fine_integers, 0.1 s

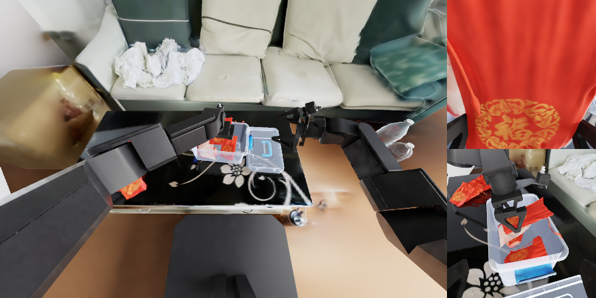R 543 -166 289, 31 91 -29, 95 -33 0, 99. L 596 46 161, 19 -11 -98, -18 -98 8, 85. Base. Camera 217 27 696, 50 1 -86, 0 -100 -1
54341,-16594,28930,-16975,-12063,-12575,9934,59555,4579,16128,30216,-2557,3005,8515,0,0,0

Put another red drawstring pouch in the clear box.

54336,-16594,28902,-16981,-12052,-12579,9934,59289,4634,12845,30268,-2634,2923,8172,0,0,7
